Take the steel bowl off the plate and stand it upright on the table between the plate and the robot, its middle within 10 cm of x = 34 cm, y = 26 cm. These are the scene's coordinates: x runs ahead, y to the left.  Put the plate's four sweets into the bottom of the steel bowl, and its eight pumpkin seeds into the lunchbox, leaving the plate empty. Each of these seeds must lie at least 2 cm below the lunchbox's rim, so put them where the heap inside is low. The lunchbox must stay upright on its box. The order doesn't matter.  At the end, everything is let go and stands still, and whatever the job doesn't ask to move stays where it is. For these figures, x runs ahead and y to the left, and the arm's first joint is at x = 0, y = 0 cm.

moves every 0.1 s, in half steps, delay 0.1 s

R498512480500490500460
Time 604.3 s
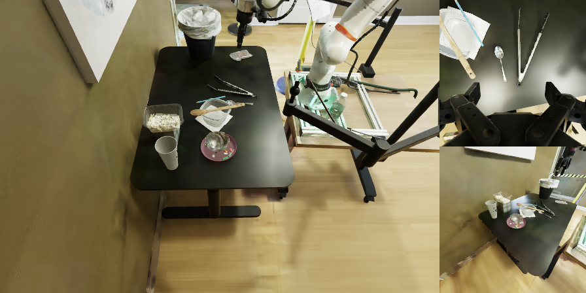C554 R528670536493600503520498598088e646572510

R496522460501480501460
R491534435501468501460
R487544419503462503470
R488540426501466501480
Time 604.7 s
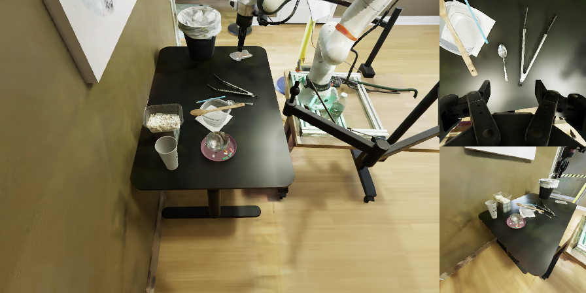C554 R527673530493600503510497599059e646572511

R488540426501464501490
R487542425500462503500
R488538432500464503500
R488540426500464503500
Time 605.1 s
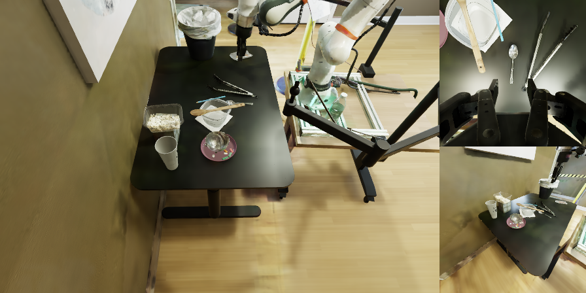C554 R526679519493600504492496600044e644572511

R487542422500462503500
R487538427500464503500
R486540423500464503500
R486542420500462503500
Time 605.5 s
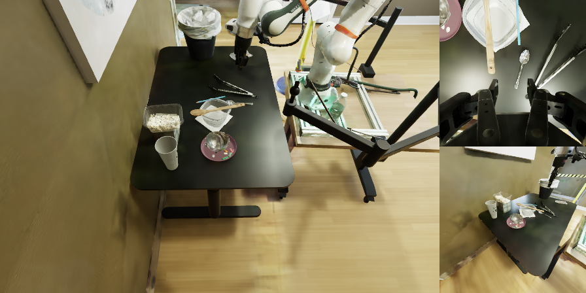C554 R525685508491600504475494597044e640571511

R487540427500464503500
R486542423500464503500
R486544420500462503500
R487540427500464503500
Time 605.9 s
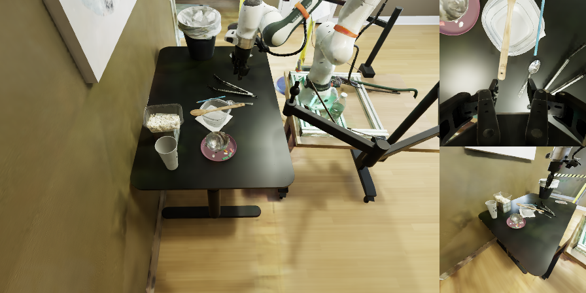C554 R524691497490599503458493590044e635571511

R486542423501464501500
R486544420503462503500
R484538427503464503500
R481540424503462503500
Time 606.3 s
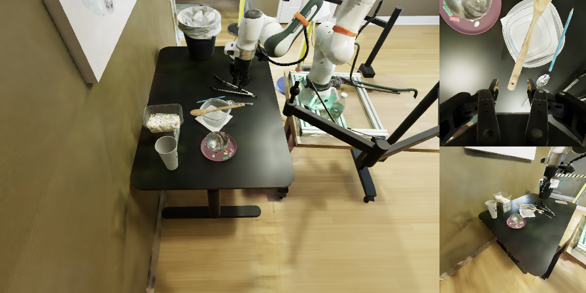C554 R523697486489599502442492581044e629571509

R479540424503460503500
R476536430503464503500
R474538426504462502500
R473540421506460503500
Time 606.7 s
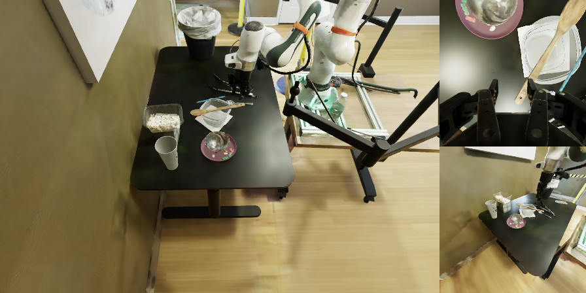C554 R523704474488599501427490568044e621572507

R473538427506464503500
R473542421506462503500
R472546420504460502500
R473542427503464503500
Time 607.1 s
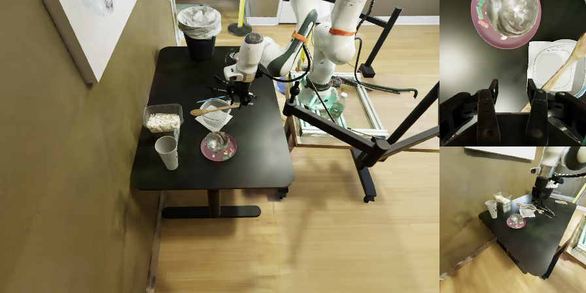C554 R521710463486599502416487553044e612573504

R471550425503464503500
R470558427503460503500
R470554432503464503500
R470564435504462502500
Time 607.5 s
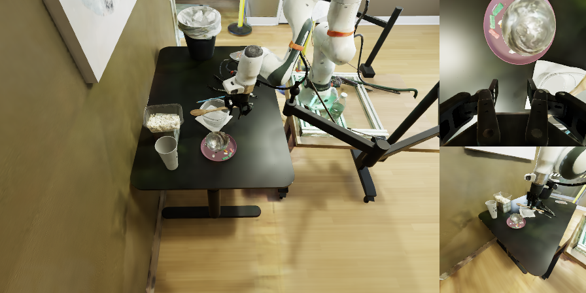C554 R520716455485599501409486539044e604576500

R468566442504464502500
R469566449503466503500
R472550464503474503500
R471544475503476503500
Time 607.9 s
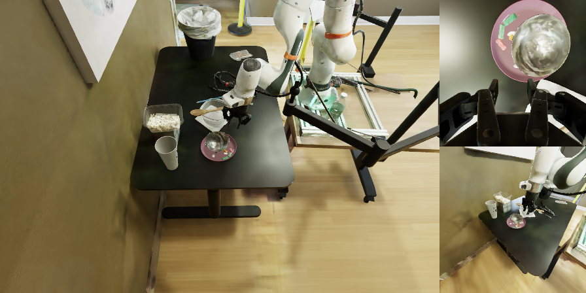C554 R519725447485599501404485523044e595581497

R471536483503478503500
R472532488501478504500
R475530488501480504500
R478526491501482504500
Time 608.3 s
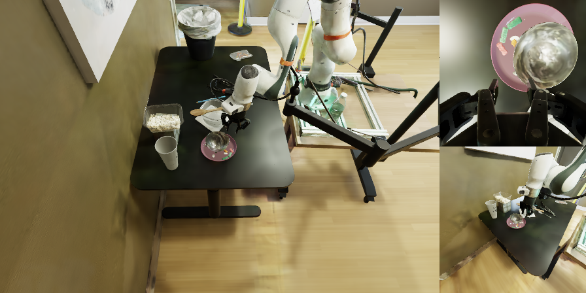C554 R517731446485599501402485513044e589584495

R481516491501486504500
R481514491501488504500
R481512491501488504500
R479516492501488504500
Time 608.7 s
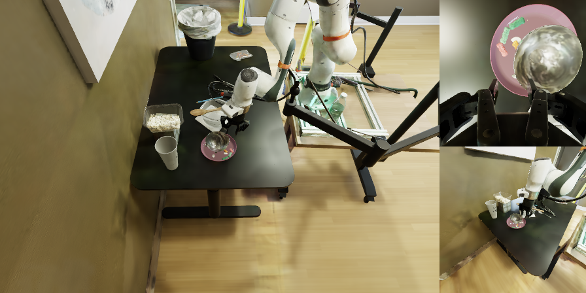C554 R516735445485599501401485507044e586586494

R480516494501488504500
R480512494501490504500
R483508494500492503500
R483502494500494503500
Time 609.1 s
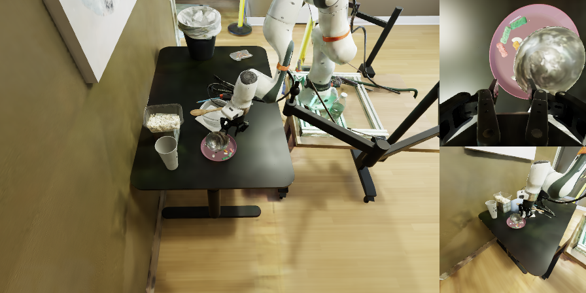C554 R516737445484599501401484504044e585588493

R483500494
R483498494
R485498492
R487500495
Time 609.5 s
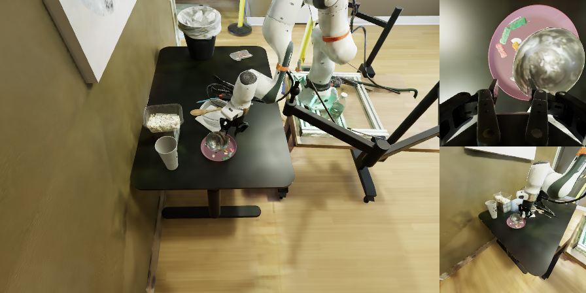C554 R515737445484599501401484502044e584588493

R492500497
R496502498
hold
hold
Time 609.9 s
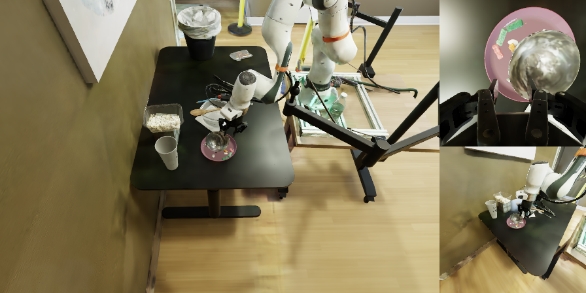C554 R514737445483599500401483501044e584589493

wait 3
R502508490
R504520480
R501542480
R495562483
R492562491
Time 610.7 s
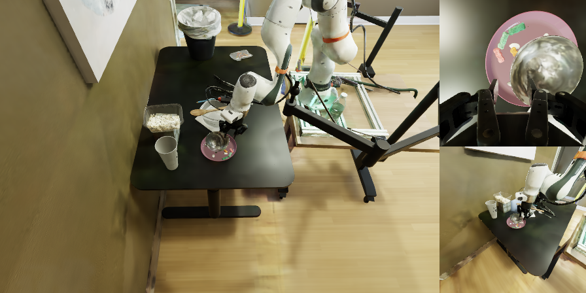C554 R514740443483598500402483499044e582590491

R489554494
R490534495499506501460
R493516496499506501460
R496504496499506501460
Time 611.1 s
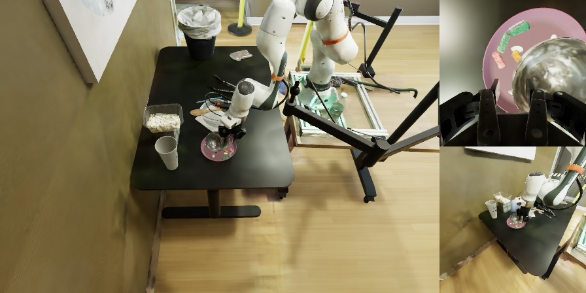C554 R513747442483599500401483499035e578595488

R499500496500504500469
R499498496500504500479
R500500497500504500489
R501488499
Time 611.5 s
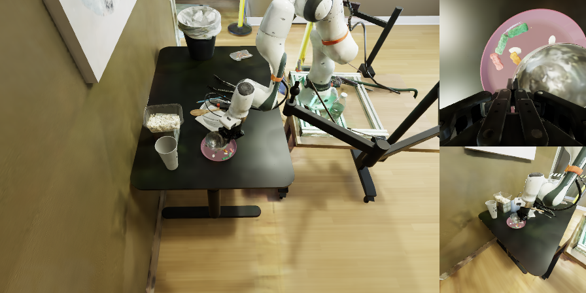C554 R513748442483598500402483500004e578596487

R503474500
R503442500
R503410500
R504416504
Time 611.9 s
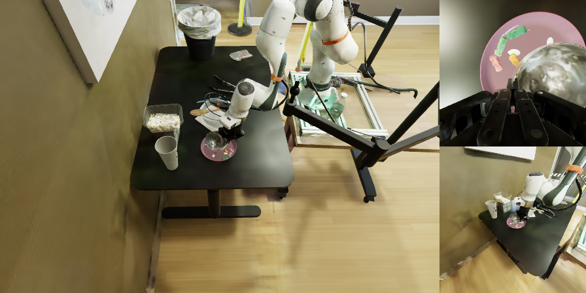C554 R512746441482598500402482501003e578595488

R507434513
R515460519
R521480519
R521488519
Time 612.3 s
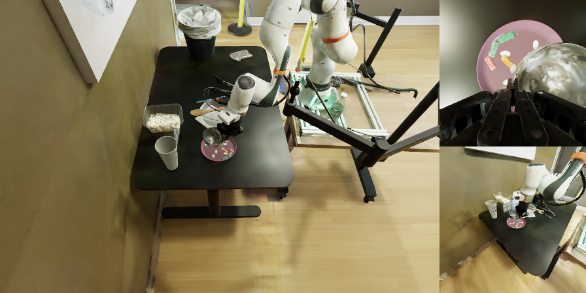C554 R510738440481598500402481502003e582591490

R518488516
R514486515
R508486509
R505488506
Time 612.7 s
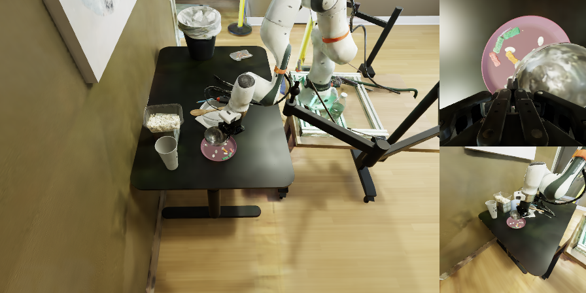C554 R512737441483599500402483501003e583590491

R503494500
hold
R499504499
R499504499
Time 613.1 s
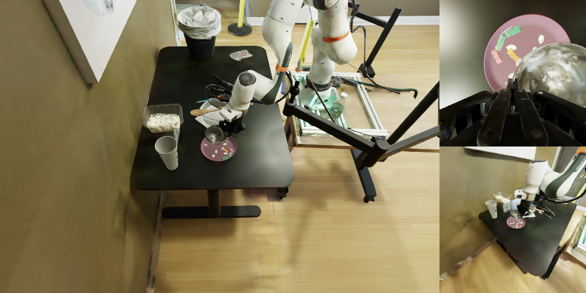C554 R513736442483599501401483501003e584588492

R497504497
R496504498
R496504498
R496504498
R496504498
R496504498
R521504502
R546506509
R573504514
R593500517
R596490520
R600484522
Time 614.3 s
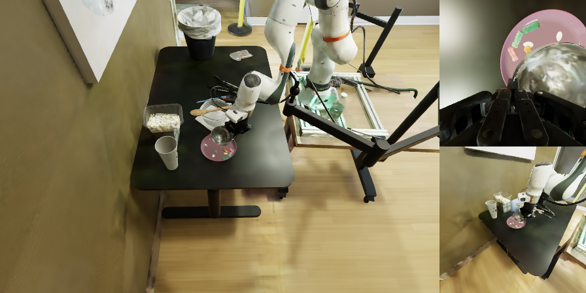C554 R522739444485599501401485500003e586587492

R601480523497502506496
R604480523497502506496
R584480520497502506496
R584480520
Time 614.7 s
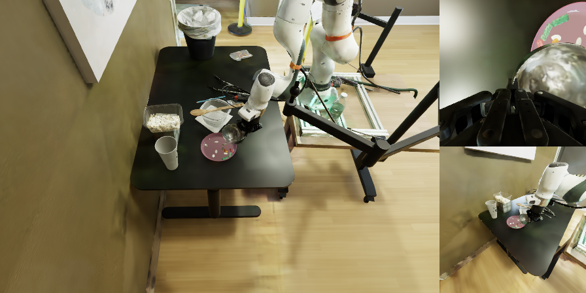C554 R536739447485599501401485500003e592584492

R587482517497502506496
R596484517
R582484514
R580496513
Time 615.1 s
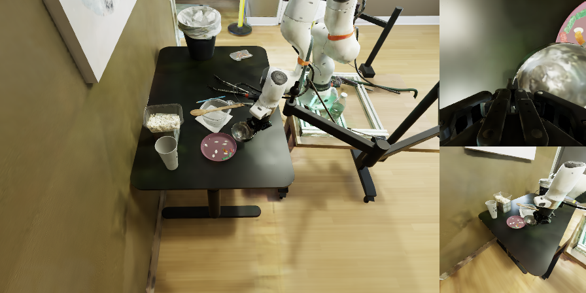C554 R548739450484599502401484500003e597581491

R575506512
R570514511
R559514508
R541522500
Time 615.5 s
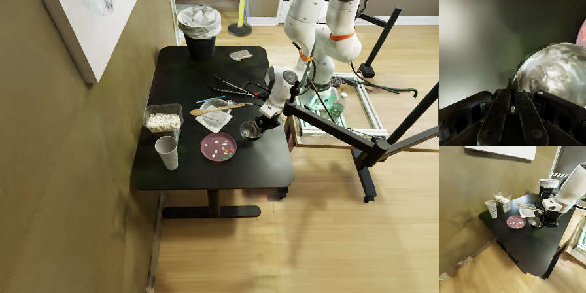C554 R558741453482598502402482500003e600580490

R527528497
R517532495
R509534492
R505532487
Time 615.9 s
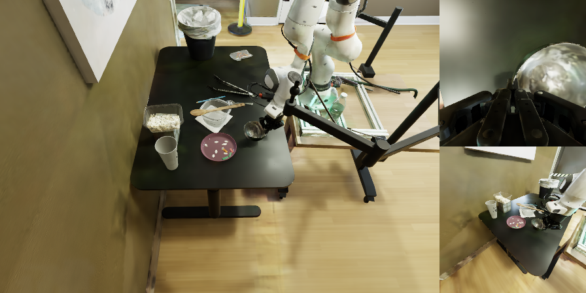C554 R562743454482598502402482501003e599581488

R505530487
R503528486
R503526489
R505524487
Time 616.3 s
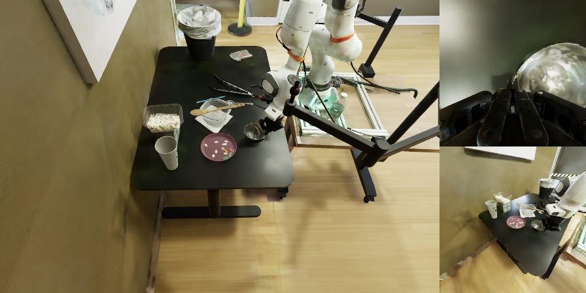C554 R562747454481598502402481501003e596584484

R505518487
R506512486
R508508488
R506506489
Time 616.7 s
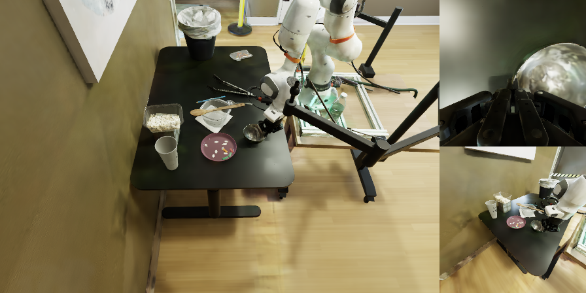C554 R562749454481598502402481501003e595585483

R507504490
R507504490
R506504492
R506504495
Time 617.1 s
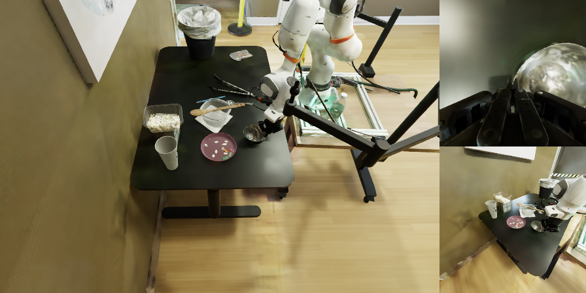C554 R562749453482598501402482501003e594586482

R506504497
R504504499
R504504499
R504504499
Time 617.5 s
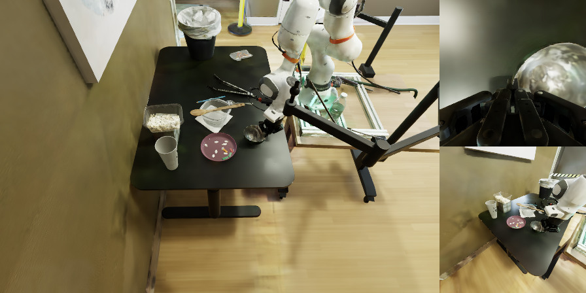C554 R562749453482598500402482501003e594586482

R506504500
R506504500
R504504502
R504504502
R504504502
R504504502
R504504502
R504504502501500499521
R504502502501500499521
R501502501501500499519
R493494501500502500509
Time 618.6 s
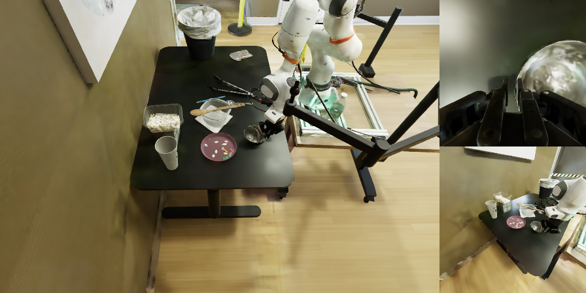C554 R564750453483599501401483501019e594587481

R490466501
R493442501500500500500
R492408500500500497500
R493378504
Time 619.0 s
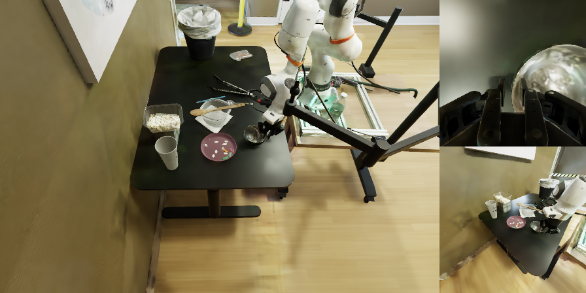C554 R562748450485599501401485503024e596585483

R472384505502498496500e598424611
R447396514504498496500e579440593
R430414519506498495500e556460568
R417442517506498495500
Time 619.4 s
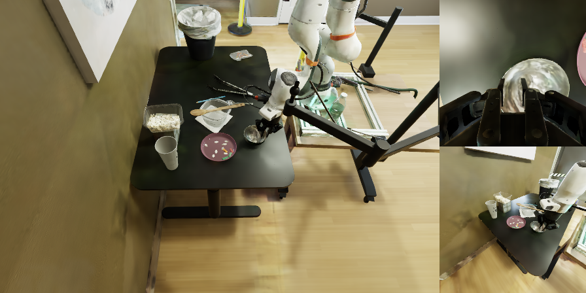C554 R556738446487599499401487504024e601579490

R415468511506498495500
R414488501506498492500
R412500494506498492500
R408508487505498490500
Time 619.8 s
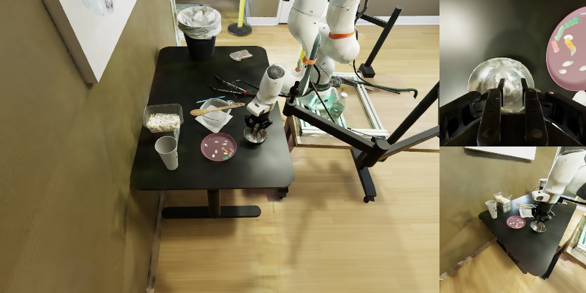C554 R543732445488599500401488504024e602578493

R409514484505498490500
R407514483505500490500
R406514481505500490500
R404512480503500489500
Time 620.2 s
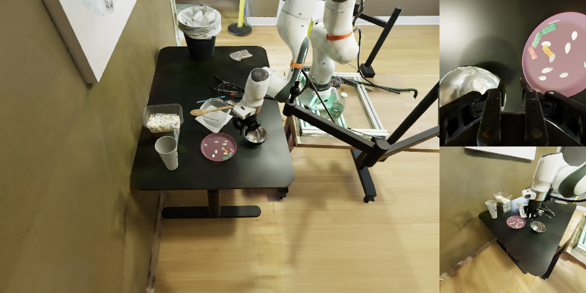C554 R529733442490600501401490504024e594583491

R404510480503500489500
R403510478503500489500
R403510478503500489500
R409524478503500489500
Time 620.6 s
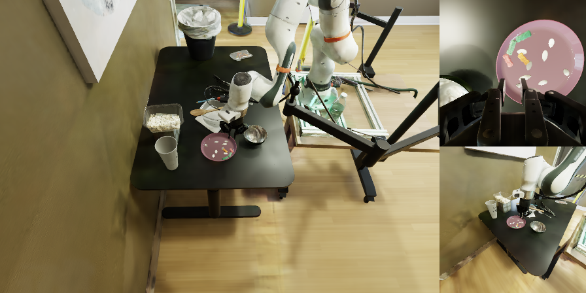C554 R513734438493600502400493505024e584590489

R413538480502500487500
R419548480502500487500
R442538488502500490500
R461542493502500490500
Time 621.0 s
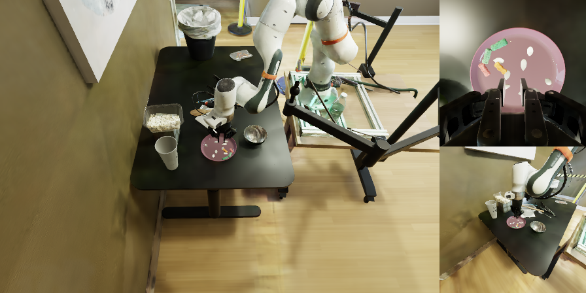C554 R503739435496600503400496505024e577597487

R476542498500500492500
R483540499500500492500
R486534502500500492500
R486526505502500493500
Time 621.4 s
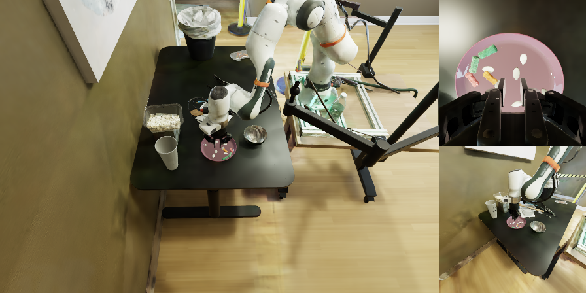C554 R499747434498600503400498505024e571604485

R488518505502498493500
R491512508
R495510510
R497510511
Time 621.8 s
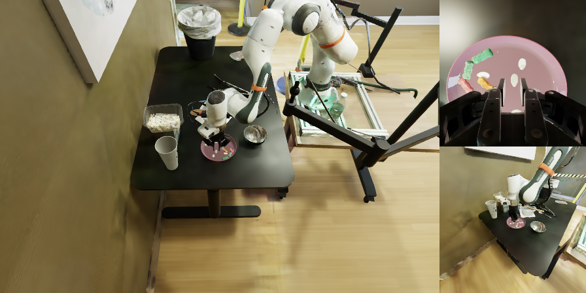C554 R498751433500600503400500505024e569608484

R497510511
R494508511
R494502511
R494498511
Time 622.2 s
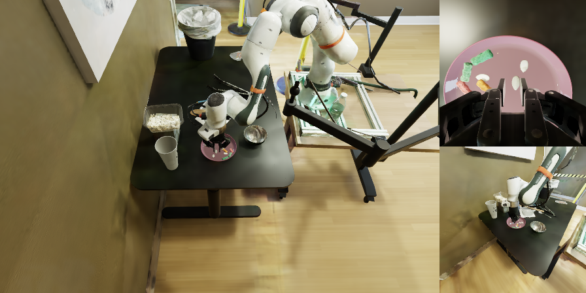C554 R499754433501600503400501505024e568610483

R494494511
R493490510
R491490511
R494490511
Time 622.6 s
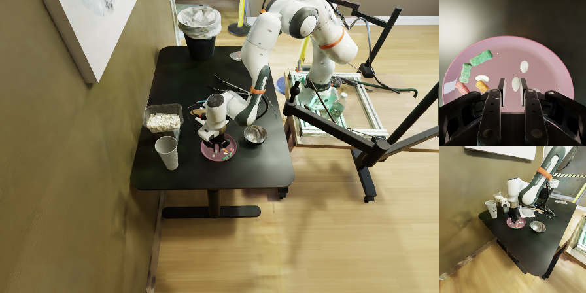C554 R499755433501600503400501505024e567610483

R495492513
R498492510
R503494506
R504494502
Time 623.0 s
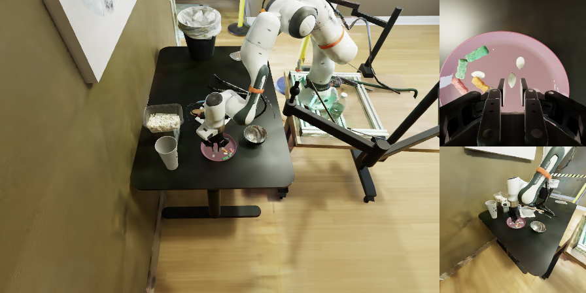C554 R497754435501600503400501505024e567610484

R506494497
R506494497
R504494499
R503496500
